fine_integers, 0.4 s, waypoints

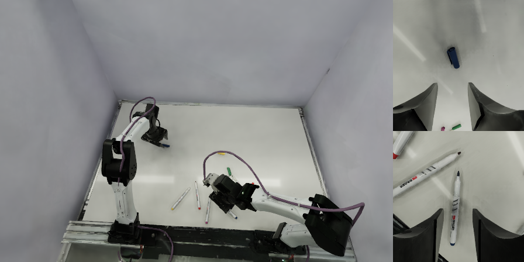R 148 -74 36, 25 34 -91, 81 -59 0, 39. L 432 234 65, 21 -1 -98, 91 -37 20, 39. Camera -118 25 978, 57 4 -82, 5 -100 -1
14765,-7435,3646,-25735,-13093,-5748,3875,43180,23377,6492,24815,16835,2560,3873

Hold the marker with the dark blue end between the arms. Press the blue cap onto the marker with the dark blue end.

15120,-6454,4499,-25315,-13226,-6087,3753,45645,24251,3842,23667,19887,759,3843
